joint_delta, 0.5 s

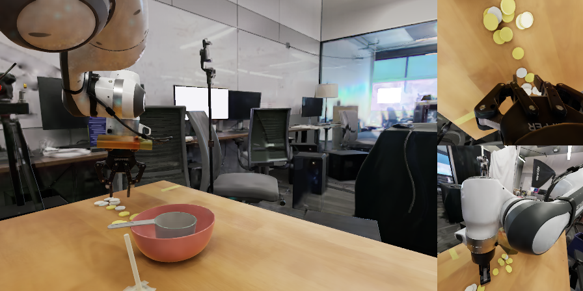R joints -17 70 63 -91 -62 116 -4, 560 365 48, -9 5 -99, -90 42 10, 39. Camera 260 -366 285, 69 71 -14, 72 -69 -2

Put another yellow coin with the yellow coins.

R459457469409452557620501
